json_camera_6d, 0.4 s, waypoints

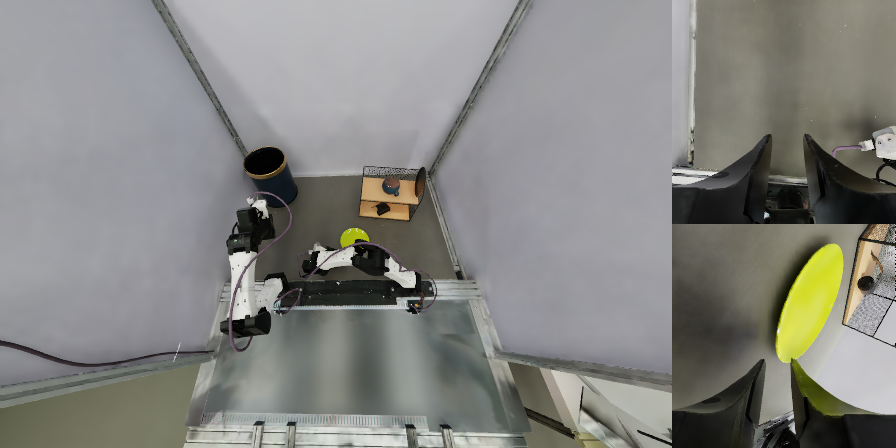R 39 155 973, 37 -32 87, 29 -85 -44, 26. L -291 28 821, -3 -26 97, 100 -9 1, 32. Camera 962, -4 -49 -87
{"right": {"position": [0.039, 0.155, 0.973], "rotation": [-0.883, -0.415, 0.218, 0.291, -0.851, -0.438], "gripper": 0.026}, "left": {"position": [-0.291, 0.028, 0.821], "rotation": [-0.086, -0.962, -0.260, 0.996, -0.092, 0.011], "gripper": 0.032}}

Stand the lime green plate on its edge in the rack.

{"right": {"position": [0.044, 0.159, 0.970], "rotation": [-0.885, -0.385, 0.263, 0.252, -0.870, -0.424], "gripper": 0.026}, "left": {"position": [-0.291, 0.028, 0.821], "rotation": [-0.086, -0.962, -0.259, 0.996, -0.092, 0.010], "gripper": 0.031}}
